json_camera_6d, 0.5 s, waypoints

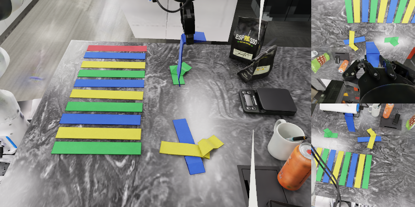R 95 -195 753, 14 71 69, 0 -70 72, 50. Camera 711, 1 -72 -70
{"arm": {"position": [0.095, -0.195, 0.753], "rotation": [-0.990, 0.105, 0.099, -0.003, -0.697, 0.718], "gripper": 0.050}}

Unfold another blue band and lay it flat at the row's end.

{"arm": {"position": [0.098, -0.196, 0.754], "rotation": [-0.990, 0.097, 0.100, 0.005, -0.695, 0.719], "gripper": 0.010}}
